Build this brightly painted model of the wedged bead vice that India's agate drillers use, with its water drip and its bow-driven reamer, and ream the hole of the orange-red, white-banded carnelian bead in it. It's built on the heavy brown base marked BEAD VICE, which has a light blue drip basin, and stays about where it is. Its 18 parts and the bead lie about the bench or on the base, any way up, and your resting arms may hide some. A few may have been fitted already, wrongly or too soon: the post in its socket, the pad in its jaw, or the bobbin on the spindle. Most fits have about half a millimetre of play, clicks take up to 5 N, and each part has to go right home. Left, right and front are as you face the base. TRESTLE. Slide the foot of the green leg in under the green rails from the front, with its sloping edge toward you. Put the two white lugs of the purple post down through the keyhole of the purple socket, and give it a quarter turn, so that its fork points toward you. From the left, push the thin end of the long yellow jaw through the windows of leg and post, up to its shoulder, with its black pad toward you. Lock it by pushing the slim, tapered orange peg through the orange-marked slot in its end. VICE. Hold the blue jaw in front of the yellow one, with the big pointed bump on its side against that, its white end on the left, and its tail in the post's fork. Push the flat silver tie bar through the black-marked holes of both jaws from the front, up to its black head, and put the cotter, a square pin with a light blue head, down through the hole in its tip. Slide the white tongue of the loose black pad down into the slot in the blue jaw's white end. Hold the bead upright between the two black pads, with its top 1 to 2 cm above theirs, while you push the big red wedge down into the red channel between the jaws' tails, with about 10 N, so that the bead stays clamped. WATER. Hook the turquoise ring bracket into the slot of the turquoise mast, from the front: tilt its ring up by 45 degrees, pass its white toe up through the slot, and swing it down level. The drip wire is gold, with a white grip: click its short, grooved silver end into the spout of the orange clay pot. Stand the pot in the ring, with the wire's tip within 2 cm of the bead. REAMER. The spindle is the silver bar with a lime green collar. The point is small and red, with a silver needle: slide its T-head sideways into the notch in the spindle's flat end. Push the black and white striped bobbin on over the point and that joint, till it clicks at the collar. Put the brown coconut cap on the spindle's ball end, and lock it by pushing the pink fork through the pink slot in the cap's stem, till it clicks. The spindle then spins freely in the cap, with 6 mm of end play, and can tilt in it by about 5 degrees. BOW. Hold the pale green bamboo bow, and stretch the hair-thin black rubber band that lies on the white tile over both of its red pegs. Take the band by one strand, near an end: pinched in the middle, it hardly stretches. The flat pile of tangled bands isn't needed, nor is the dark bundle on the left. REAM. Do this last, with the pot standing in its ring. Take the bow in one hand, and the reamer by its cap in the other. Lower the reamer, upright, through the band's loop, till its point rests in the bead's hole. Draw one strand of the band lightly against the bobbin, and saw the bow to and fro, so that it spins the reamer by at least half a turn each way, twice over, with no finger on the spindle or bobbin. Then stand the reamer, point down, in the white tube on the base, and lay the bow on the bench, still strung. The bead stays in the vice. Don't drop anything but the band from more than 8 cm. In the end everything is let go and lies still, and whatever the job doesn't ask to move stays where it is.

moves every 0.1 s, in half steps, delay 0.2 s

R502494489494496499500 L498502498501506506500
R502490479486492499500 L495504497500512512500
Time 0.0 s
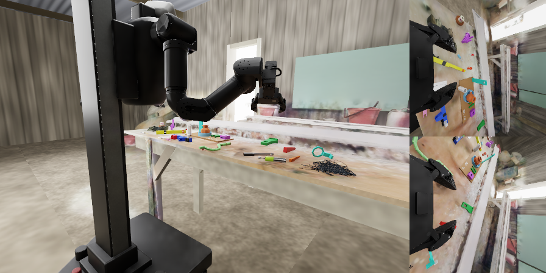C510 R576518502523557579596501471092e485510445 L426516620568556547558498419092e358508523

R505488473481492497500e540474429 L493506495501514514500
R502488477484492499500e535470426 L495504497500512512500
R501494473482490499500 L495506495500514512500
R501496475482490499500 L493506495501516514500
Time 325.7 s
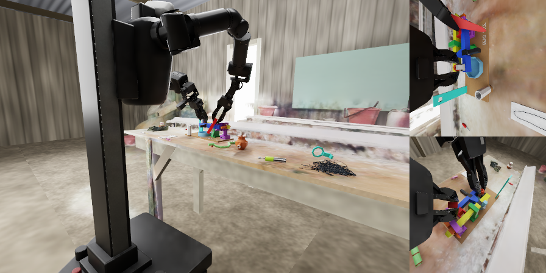C510 R515536575457585530588547492018e535419499 L499538601540585533435501576025e392472596

R507510493498500498490
R507510493
R505508493e507510495
R507508493
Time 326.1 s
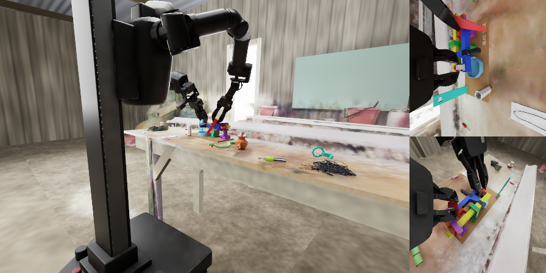C510 R514537574457586529588547491018e535420499 L499538601540585533435501576025e392472596

R507508493
R507508493
R507508495
R507508495
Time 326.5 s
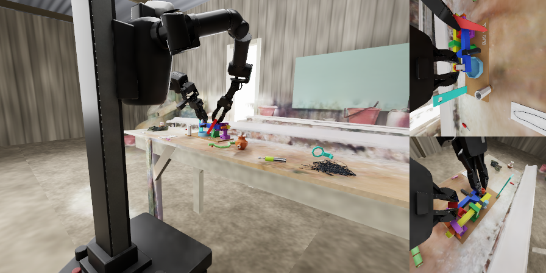C510 R514537574457586529588547492018e536421499 L499538601540585533435501576025e392472596

R507508493
R507508493
R507506495
R507506495
R507508493
R507508493
R507506495
R507506495
R507506495 L500500498500500498515
R507506495 L500500498500500498515
R507506495 L500500500500500500512
R507506495 L500500502500500500505
R509508494
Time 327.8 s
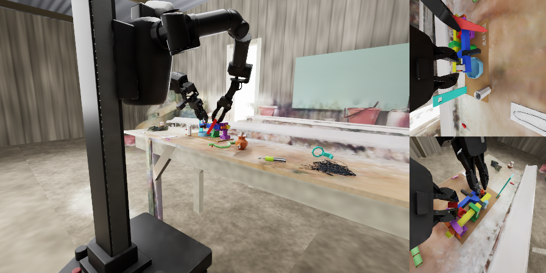C510 R514537574457586529588547492018e536421499 L499538601540585533435501576036e392472596

R509508494
R507506495
R507506495
R509506494
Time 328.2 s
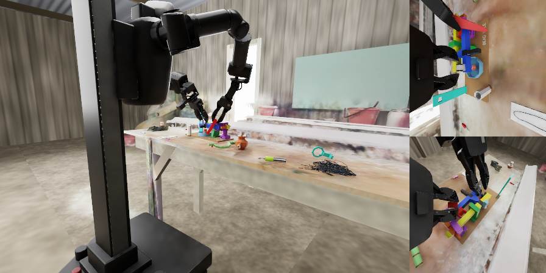C510 R514537574457585529588547492018e536421499 L499538601540585533434501576038e392472596

R509506494
R507506495
R507506495
R509506494
R509506494
R507506495
R507506495
R509506494
R509506494
R507506495
R507506495
R506504497
R502502500
hold
R504502497
R504502497
R504502497
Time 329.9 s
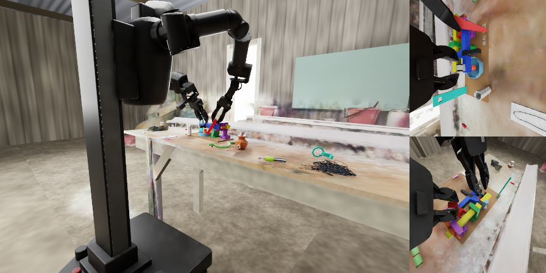C510 R514537574458586529588546491018e536421499 L499538601540585533435501576038e392472596

R504500497
R506500499
R504502499
R504502499
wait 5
R502500500500500500514
R502500500500500500509
R502502498500500500507
R504504497
R503504495
